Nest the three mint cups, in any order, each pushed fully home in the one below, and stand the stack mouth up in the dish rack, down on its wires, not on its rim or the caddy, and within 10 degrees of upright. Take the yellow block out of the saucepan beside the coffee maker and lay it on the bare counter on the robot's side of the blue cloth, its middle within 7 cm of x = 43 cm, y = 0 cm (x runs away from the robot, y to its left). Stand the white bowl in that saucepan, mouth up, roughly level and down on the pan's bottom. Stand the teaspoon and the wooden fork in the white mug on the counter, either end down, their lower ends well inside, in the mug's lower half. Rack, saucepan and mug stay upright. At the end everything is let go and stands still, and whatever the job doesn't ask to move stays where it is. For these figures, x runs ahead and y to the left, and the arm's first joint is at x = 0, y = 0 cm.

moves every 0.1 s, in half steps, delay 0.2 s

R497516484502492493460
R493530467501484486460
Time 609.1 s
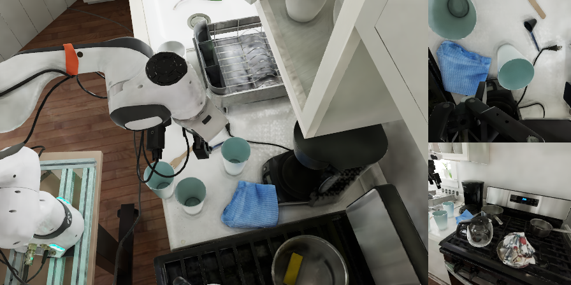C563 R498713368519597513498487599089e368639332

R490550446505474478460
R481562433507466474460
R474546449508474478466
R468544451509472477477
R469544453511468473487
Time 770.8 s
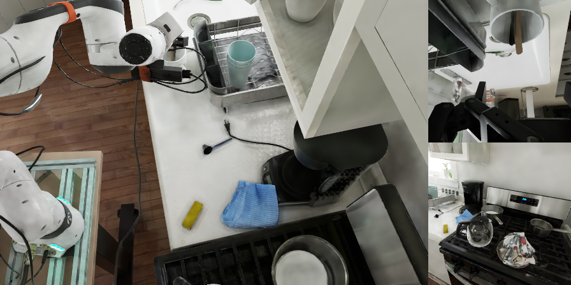C563 R466721460508568573401500512089e380638338

hold
hold
hold
hold
hold
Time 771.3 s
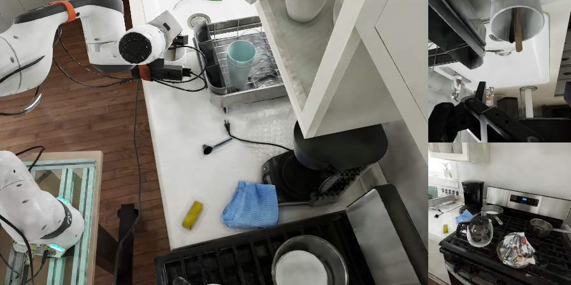C563 R466720460508568573401501511089e380638338

hold
hold
hold
hold
hold
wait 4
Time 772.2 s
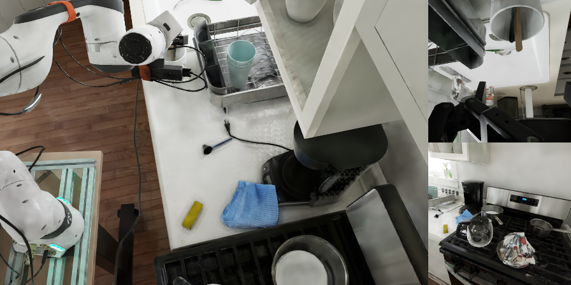C563 R466720460508568573401500511089e380638338

hold
hold
hold
hold
hold
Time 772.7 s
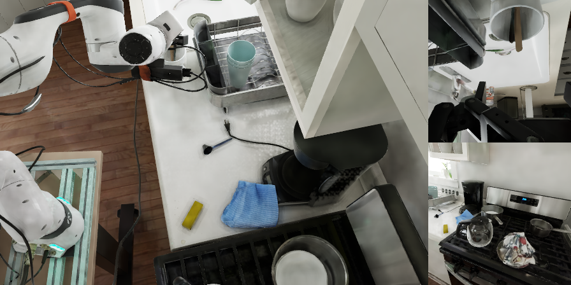C563 R466720460508568573401500511089e380638338

done
